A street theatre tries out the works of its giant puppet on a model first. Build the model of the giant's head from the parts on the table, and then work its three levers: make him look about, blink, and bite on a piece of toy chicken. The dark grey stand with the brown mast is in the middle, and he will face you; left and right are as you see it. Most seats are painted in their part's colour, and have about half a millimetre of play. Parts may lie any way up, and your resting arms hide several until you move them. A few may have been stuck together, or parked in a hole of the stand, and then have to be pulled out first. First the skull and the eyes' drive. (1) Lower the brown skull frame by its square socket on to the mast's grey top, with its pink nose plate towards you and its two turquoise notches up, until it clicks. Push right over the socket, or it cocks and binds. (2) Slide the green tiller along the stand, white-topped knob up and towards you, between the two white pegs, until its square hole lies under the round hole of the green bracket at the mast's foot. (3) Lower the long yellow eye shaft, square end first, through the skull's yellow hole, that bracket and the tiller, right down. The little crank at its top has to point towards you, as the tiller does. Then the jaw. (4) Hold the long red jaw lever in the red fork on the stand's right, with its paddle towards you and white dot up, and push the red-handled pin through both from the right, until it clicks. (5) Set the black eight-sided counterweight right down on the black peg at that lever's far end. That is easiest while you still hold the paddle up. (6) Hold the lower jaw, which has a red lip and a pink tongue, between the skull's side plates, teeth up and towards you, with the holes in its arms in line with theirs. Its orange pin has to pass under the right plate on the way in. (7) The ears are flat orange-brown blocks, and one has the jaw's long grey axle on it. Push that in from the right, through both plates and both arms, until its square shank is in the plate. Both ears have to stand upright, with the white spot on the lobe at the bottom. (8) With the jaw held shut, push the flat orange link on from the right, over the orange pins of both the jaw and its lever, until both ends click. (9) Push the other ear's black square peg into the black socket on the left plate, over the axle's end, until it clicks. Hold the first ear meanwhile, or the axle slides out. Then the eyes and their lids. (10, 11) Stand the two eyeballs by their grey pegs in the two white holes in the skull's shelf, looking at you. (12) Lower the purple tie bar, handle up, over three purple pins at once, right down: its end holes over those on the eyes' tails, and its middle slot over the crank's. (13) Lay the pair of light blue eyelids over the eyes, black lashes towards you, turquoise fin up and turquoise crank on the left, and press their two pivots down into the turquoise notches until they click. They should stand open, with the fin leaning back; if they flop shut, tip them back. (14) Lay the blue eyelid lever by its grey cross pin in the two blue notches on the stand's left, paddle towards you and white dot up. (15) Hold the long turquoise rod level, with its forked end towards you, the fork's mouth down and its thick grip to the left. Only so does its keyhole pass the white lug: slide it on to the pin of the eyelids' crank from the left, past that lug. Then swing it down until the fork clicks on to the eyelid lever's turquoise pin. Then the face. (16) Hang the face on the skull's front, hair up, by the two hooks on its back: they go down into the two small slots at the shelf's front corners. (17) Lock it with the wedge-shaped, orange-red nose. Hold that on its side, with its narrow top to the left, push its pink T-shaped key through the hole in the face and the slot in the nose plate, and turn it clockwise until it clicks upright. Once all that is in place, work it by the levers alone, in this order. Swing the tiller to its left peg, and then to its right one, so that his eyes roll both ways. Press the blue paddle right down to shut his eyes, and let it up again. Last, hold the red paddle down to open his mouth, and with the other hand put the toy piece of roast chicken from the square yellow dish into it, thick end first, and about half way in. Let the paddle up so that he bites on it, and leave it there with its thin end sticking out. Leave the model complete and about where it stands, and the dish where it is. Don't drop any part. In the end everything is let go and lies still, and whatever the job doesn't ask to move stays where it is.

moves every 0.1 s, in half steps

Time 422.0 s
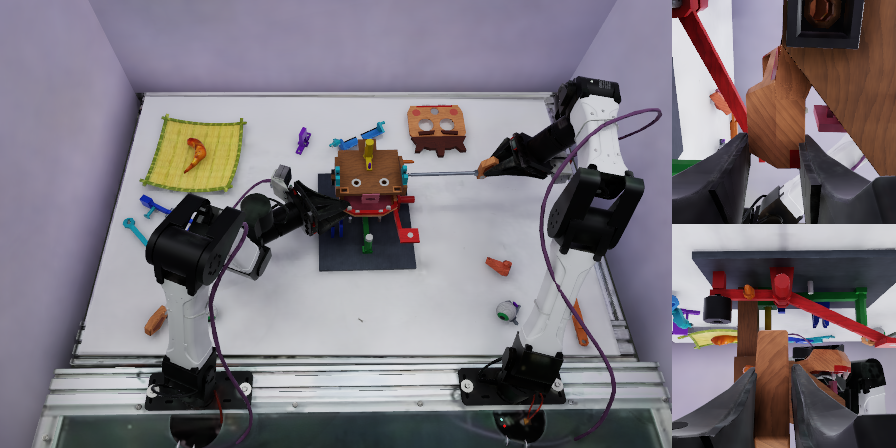C561 R579705399449586498503500400016 L504710381586502551500400504027

R497500491494502502490
R497500491494502502490
R497500491494502502490
R497500491494500502490
R497500491494500502490
R499500490494500502490
R497500491494500502490
R497500491494500502490
R497500491494500502490
R497500491
R497500491
R497498491
R497498492
R497498492
R497498492
R494496489494502500490
R490494484494502500490
R490496484494502500490
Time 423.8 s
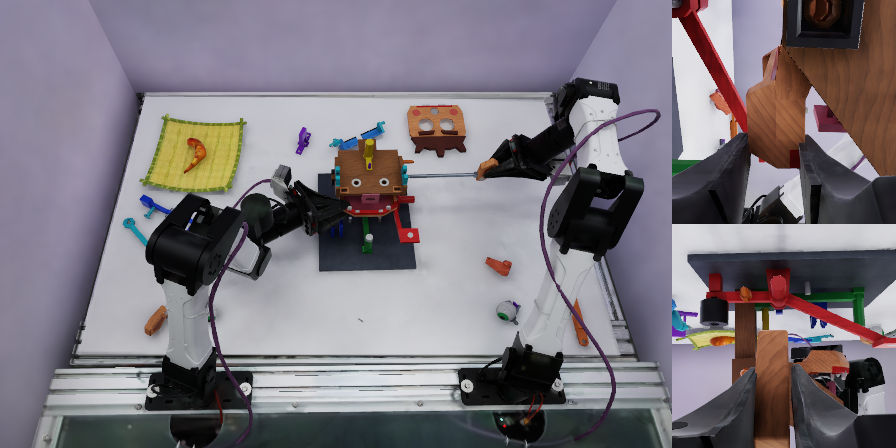C561 R579706398448586496503498400016 L504710381586502551500400504027

R493492487
R496484495
R497482497
R497482497
